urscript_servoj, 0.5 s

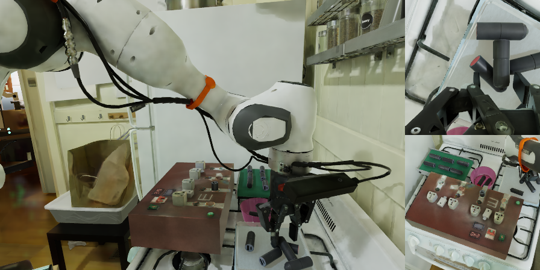R joints -18 25 5 -102 0 126 -98, 633 -141 72, 0 4 -100, -99 10 1, 44. Camera 278 -530 420, 38 90 -20, 92 -39 -4
servoj([-0.3130, 0.4386, 0.0919, -1.7831, 0.0054, 2.2067, -1.7172])
rq_move(125)

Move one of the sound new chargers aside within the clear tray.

servoj([-0.3121, 0.4281, 0.0902, -1.8146, 0.0038, 2.2292, -1.7142])
rq_move(127)
